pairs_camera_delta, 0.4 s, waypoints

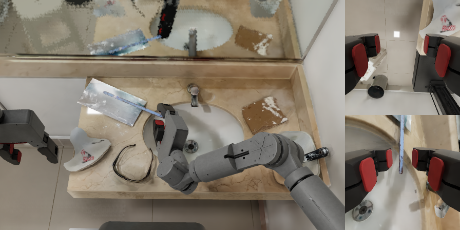R -50 1 1305, -21 -44 87, 27 -89 -38, 54. L -463 144 1088, -1 48 88, 100 1 1, 106. Camera 1155, 1 -48 -88

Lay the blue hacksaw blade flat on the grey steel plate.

R: position x=+24 y=+5 z=-9 rotation rx=-0.1 ry=+0.2 rz=+0.2 grip=+38 | L: position x=+0 y=+0 z=+0 rotation rx=+0.0 ry=-0.1 rz=-0.1
